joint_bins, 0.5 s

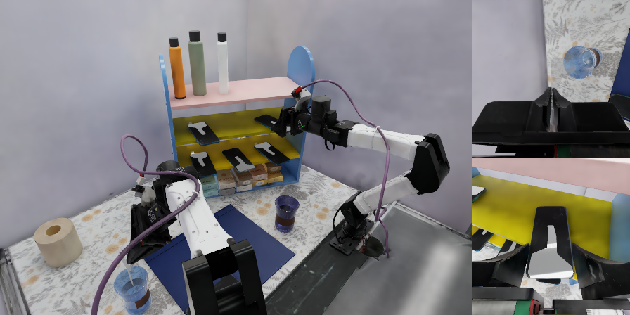R joints 0 55 47 1 7 2, 355 -321 293, 99 -12 -12, -12 -99 -1, 74. L joints -21 75 72 -67 -45 1, 260 336 219, 47 58 -67, -4 -75 -66, 1. Camera -201 457 750, 60 -59 -54, -70 -71 0

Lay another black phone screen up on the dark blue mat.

129 89 136 80 122 127 149 127 126 87 166 127 127 0
